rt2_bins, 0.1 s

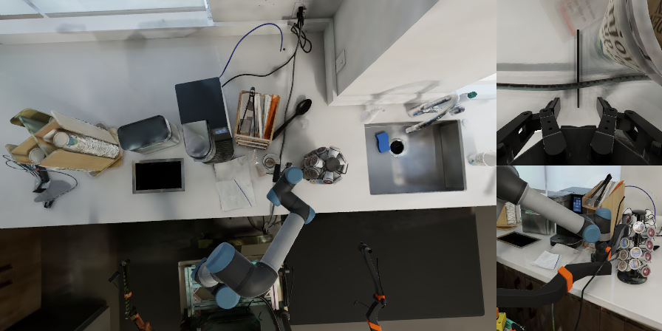R 560 -342 26, 0 0 -100, 97 -22 0, 56. Camera 547 -138 1470, 6 0 -100, -7 -100 0

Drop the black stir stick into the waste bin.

0 128 128 128 128 128 128 86
